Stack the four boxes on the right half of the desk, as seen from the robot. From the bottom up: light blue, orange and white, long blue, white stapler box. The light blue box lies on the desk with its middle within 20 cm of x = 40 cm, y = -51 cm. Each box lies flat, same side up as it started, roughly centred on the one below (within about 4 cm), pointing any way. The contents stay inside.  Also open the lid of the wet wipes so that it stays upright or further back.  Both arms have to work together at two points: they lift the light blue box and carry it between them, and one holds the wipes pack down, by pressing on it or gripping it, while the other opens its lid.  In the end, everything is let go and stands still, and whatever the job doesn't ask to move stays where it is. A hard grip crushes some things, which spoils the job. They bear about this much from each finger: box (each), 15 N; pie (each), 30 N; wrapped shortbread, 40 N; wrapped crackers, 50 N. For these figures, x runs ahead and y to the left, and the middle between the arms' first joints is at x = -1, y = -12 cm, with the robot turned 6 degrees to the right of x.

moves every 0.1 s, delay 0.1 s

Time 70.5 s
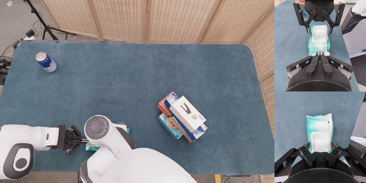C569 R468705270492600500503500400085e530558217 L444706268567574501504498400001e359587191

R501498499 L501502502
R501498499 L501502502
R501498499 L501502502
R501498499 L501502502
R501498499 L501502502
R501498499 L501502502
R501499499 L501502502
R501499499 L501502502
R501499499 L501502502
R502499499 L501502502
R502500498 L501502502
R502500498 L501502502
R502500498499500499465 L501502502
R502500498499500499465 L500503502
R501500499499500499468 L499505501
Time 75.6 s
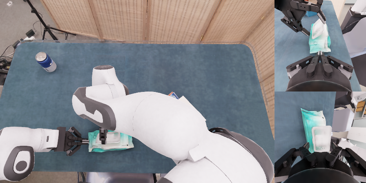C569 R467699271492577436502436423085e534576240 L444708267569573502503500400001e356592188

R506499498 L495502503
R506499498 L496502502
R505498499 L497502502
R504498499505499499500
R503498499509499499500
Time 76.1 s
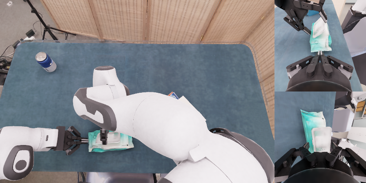C569 R468700271493577437502437423085e534575239 L443709268568573503504500400001e356592188

R502499497518499500500
R502500494525499500500
R503500492531499500500
R504499491534499500500
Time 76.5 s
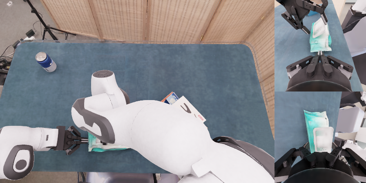C569 R468701272492587451503451413085e534570233 L443709268568573502503500400001e356592189

R505499491535500500500
R506500492534501500500 Le499504495
R507502495528501500500 Le498505494
R506504498522502500500
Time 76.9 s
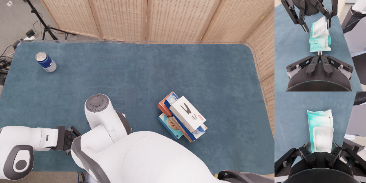C569 R467702271492598484504485401085e532560222 L443709268568573502504500400001e356592189

R504501505513502500500
R502498511506502499500
R500490515502502499500
R498484518
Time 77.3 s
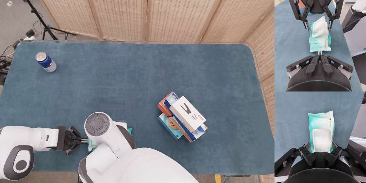C569 R469702271492600499504499400085e531558216 L443709268567574502503500400001e356592188

R496479519
R496477519
R496478522 Le497509492
R496480525 Le497509493
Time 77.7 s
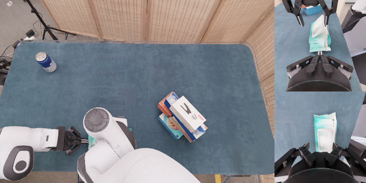C569 R469697275492600501503501400085e532556215 L443709268568574502503500400001e356593187

R496485530
R496489533
R496495535
R495501537497500500500
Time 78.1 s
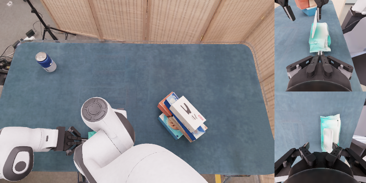C569 R469691283492600502502503400085e533556214 L444709268569573503504500400001e355595186

R494507536497500500500
R493512535496500500500
R493512527496499500500 L500499500
R493510520496499499500 L502497500e499503497
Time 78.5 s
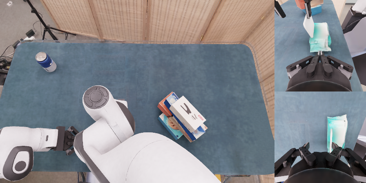C569 R469690291491600503502503400085e533557217 L443709268568573503504500400001e355595185

R494502508496499499500 L507489503e500501497
R495493498496499499500 L513481507
R495485490497499499500 L514470509
R496478484497500500500 L513463508
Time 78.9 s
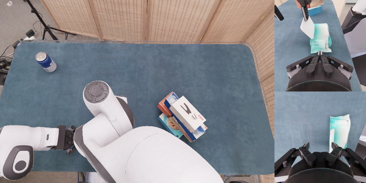C569 R469691293492600502502502400085e533558219 L445707269568573503504500400001e355596185

R497473476 L501454503
R499472470497501500500 L491448499
R501472466497501500500 L482445495
R502472464497501499500 L479443493
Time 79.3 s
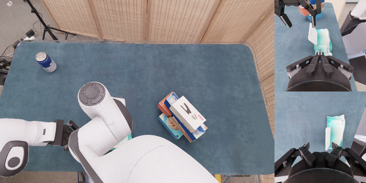C569 R468684289492600502504503400085e534555214 L444695272567575502503500400001e357594178

R502477468497501499500 L484452492e518506447
R502482473497502500500 L491461493501501497499e514509460
R500489481497502500500 L501474494501502496499
R500495487496502500500 L508483495500502496499
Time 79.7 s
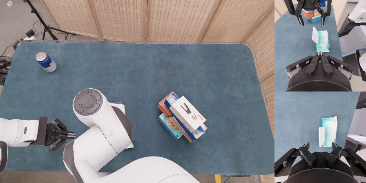C569 R468677282492600503504503400085e537551206 L436683272565576504506500400001e362594163

R498498491496502500500 L511490495500503496499
R497500492496502500500 L511493495500503497499
R496500493496502500500 L510494495499502497499
R496500494496502500500 L509494496499502497499
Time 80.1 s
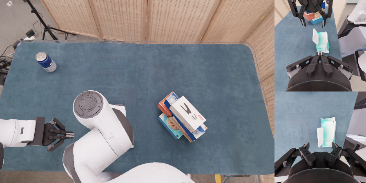C569 R469677281492600502504503400085e537550204 L436681272567575504506500400001e362597161

R496499495497501500500 L508496496
R496499498 L505498497
R497498501 L502500498
R498498502
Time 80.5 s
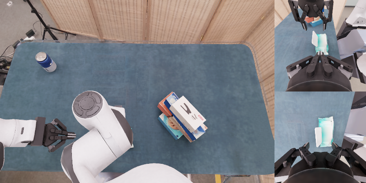C569 R469677279492600500503500400085e537550204 L438679271569573503504500400001e362596161

R499499503 L499502499
R499500503 L498502499
R500501502 L498502500
R500501501 L498502500
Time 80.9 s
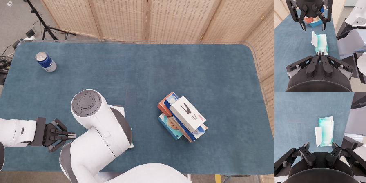C569 R468676279492600500503500400085e537550204 L439679271569573502504500400001e362596161

R500502501 L498502500
hold
hold
hold
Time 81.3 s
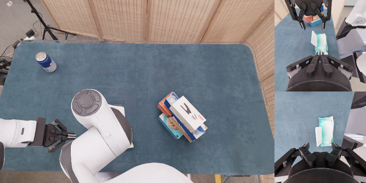C569 R468676279492600500503500400085e537550204 L438680270568573502504499400001e363595161

hold
hold
hold
hold
hold
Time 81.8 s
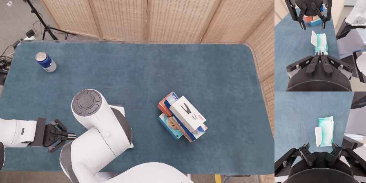C569 R468676279492600499503499400085e537550204 L438680270568573502504499400001e363595161

hold
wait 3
R500496500 L499495501501500500540
R500492501 L497491501501500500540
R500481501 L492481500501500500540
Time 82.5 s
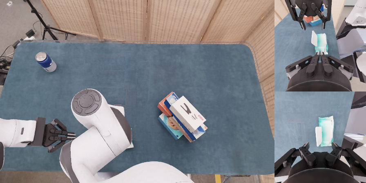C569 R468676280492600499503500400085e537550204 L438679271568573502504500400009e363595161

R501471501 L487472499500500500540
R502462500 L482465496500500500540
R503456499 L480462495500500499540
R503461497 L483468495500500499540
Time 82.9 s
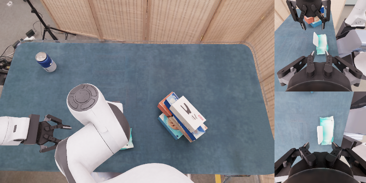C569 R467670281492600500503500400085e538550203 L435672272567574503504500400044e365594158

R504469496 L487474495500501498536
R504481494 L493484495500501498528
R504490494 L497491495500501498519
R504495494 L499495494500501498510
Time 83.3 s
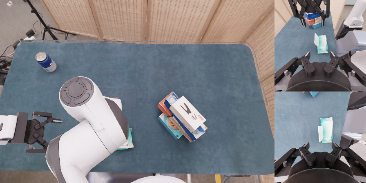C569 R467662282492600500502501400085e540548199 L431665272567574503504501400079e366595154

R503496494 L499497494
R503496495 L499497494
R503496495 L499498494
R503496495 L499498495
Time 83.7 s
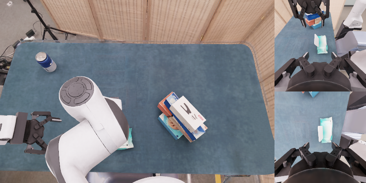C569 R467662281492600500502500400085e540548198 L431665272568574503503501400085e366596154

R503496496 L498498497
R503498497 L499499498
R503500498
R503501498
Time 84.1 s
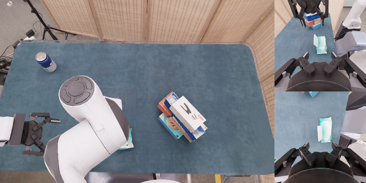C569 R467661281492600499503500400085e540548197 L431664270569573503503501400085e367598152

R502502499 L500502500
L500503500
L500503500
L500503500
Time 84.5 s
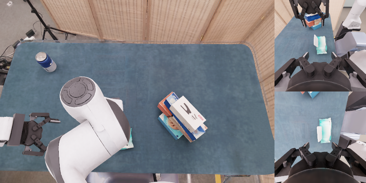C569 R468661280492600499503499400085e540548197 L431664270569573503503501400085e367599152

L500503500
L500503500
L500502500
L500502500
L500502500
L500502500
L500502500
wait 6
R500503503 L503504501500499500460
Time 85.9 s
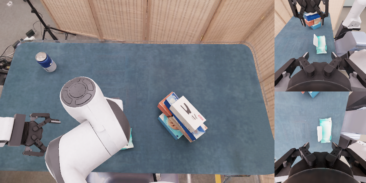C569 R468661280492600500503500400085e540548197 L431664270568573502503501400085e367598152

R500506506 L506507501500499499460
R500514515 L513517501500499498460
R500522524 L519525502500498497460
R500529532 L524533502501498497460
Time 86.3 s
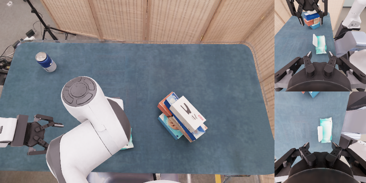C569 R468662282491600500502500400085e540548198 L432667270569572502503500400058e366599153

R500533538500498499500 L527536502501498496460
R498534543500497499500 L528538501501498496460
R497535544500497498500 L527538501501498496466
R496534544500497498500 L526538501501498497475
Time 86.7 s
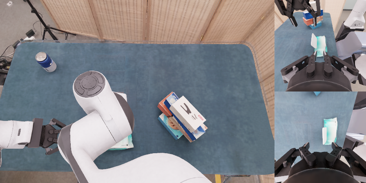C569 R470670289491600500502500400085e538551206 L440678269572569502504499400021e362599159

R495534544500497498500 L525538501501498497484
R495535539 L523537502502498497494e483505535
R495536534 L521535502e483508536
R495536525 L518531503
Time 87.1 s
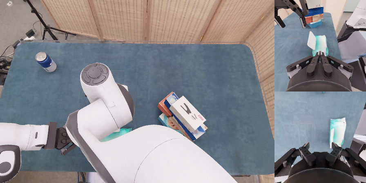C569 R470678299491600500503500400085e536556216 L448690268574567503505499400001e358600169

R495536517 L515528505
R496533512 L509524507
R496530510 L506521507
R497524509 L501517507
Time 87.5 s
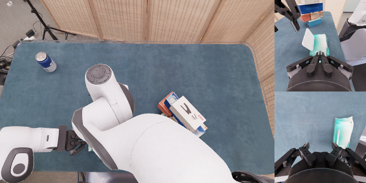C569 R470687302491600499504499400085e534561223 L453699268575566503504500400001e354602178

R497520508 L499514506e495509511
R497515507 L496511506e496510505
R496513507 L495510505
R496510506 L494509505
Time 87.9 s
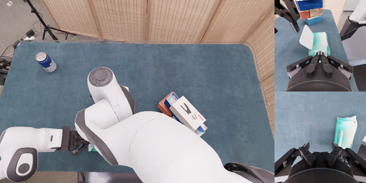C569 R470692302490600499504499400085e533563225 L454702268575566503504500400001e353603182

R497509506 L494509505
R497507506 L494509505
R497507506 L494508505
R497506506 L494508505
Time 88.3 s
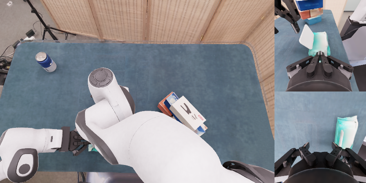C569 R470693302490600499504499400085e533563226 L454703268575566504505501400001e353604181

R497506506 L494508505
R497506505 L494508505
R497505504 L494508505
R498503503 L494508505
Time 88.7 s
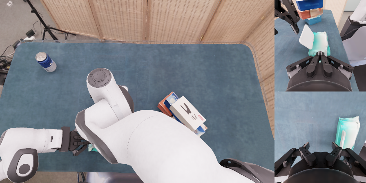C569 R469694303492600500506500400085e532564226 L454703268575566504505501400001e353604181

L494508505
L494508505
R501498499 L494508505
R501498498 L494508505
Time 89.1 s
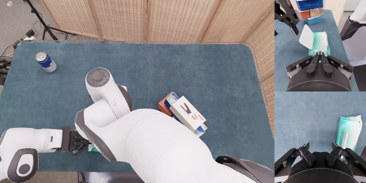C569 R469695304492600500505500400085e531565227 L454703268575566504505501400001e353604181

R501498498 L494508505
R501498498 L494508505
R501498498 L494508505
R501498498 L494508505
R501498498 L494508505
R501499498 L494508505
R501499498 L494508505
R501499498 L494508505
R501498498 L494508505
R501498498 L494508505
R501498499 L494508505
L494508505
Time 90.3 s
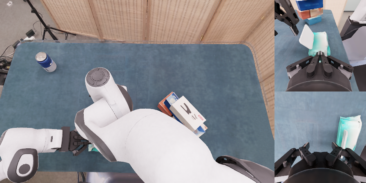C569 R469694304492600500505500400085e531565227 L454703268575566504505501400001e353604181

L494508505
L494508505
L494508505
L494508505
R501501495 L494508505
R501500490 L494508505
R502500482 L494508505
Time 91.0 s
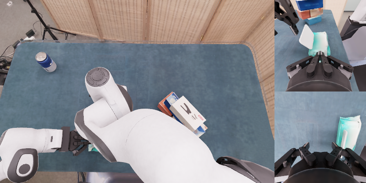C569 R469694304493600499505500400085e531564227 L454703268575566504505501400001e353604181

R501498476 L494508505
R501497471 L494508505
R501497469 L494508505
R501499468 L494508505
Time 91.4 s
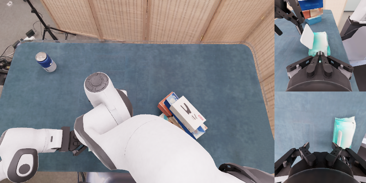C569 R470694298494600498506499400085e532562224 L454703268575566504505501400001e353604181

R501502467 L494508505
R501506468 L494508505
R501509470501501503500 L494508505
R500513473501501503500 L494508505
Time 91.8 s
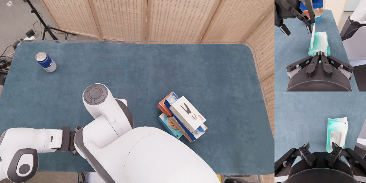C569 R470695289495600499506499400085e532559220 L454703268575566504505501400001e353604181

R500517476501501503500 L494508505
R499521482501501503500 L494508505
R498523486501501503500 L494508505
R498521493 L494508505
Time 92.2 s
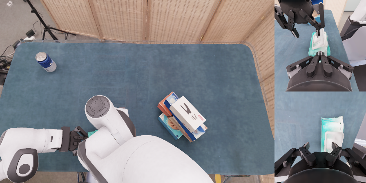C569 R471699282494600499506499400085e532559219 L454703268575566504505501400001e353604181

R497520498 L494508505
R496511500 L494508505
R496503501 L494508505
R496498496 L494508505
